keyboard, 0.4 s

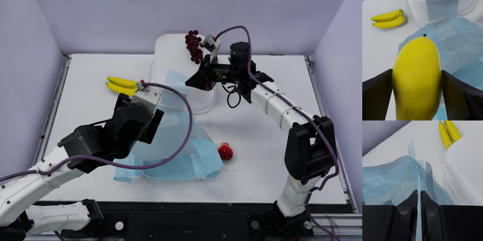R 22 716 579, -91 26 31, 39 40 83, 6. L -120 658 403, 18 48 86, 91 25 -33, 61. Camera 974, -1 86 51, 100 1 0

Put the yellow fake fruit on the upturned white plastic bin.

R> a2 f1 s16 i9 q1 l3 x6 L> r1 w1 x40
